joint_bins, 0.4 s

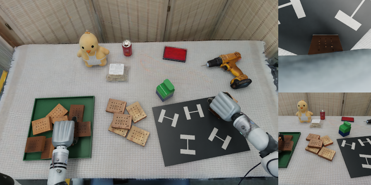R joints 47 -67 -13 -75 -75 51 -35, 475 -381 104, 15 -20 -97, 78 62 0, 91, tips -23 73 143, -26 152 150, -37 81 95, -41 87 70, -53 92 57. L joints -46 -99 14 -85 33 93 33, 408 275 47, 31 -19 -93, 95 5 30, 64, tips 0 83 134, 14 139 149, 23 82 97, 37 84 82, 59 86 88. Camera 197 -27 902, 41 1 -91, -3 -100 -2

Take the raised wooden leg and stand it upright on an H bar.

141 148 139 95 145 114 149 238 128 128 128 128 128 128 128 128 128 128 128 128 128 128 128 117 148 116 93 127 121 121 48 128 128 128 128 128 128 128 128 128 128 128 128 128 128 128
